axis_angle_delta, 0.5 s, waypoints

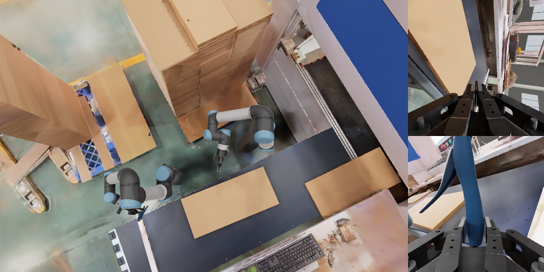R 191 -729 109, 77 60 -22, 48 -78 -41, 24. L 148 -49 221, 77 -54 -34, 28 -20 94, 1. Camera 196 -194 1941, -18 8 -98, 42 91 0

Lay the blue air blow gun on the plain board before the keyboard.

right position: 9.0 11.1 -1.9; rotation: -0.18 0.56 0.81 38.6; gripper: 0.0
left position: 0.0 0.0 0.0; rotation: -0.86 0.52 0.00 0.1; gripper: 0.0
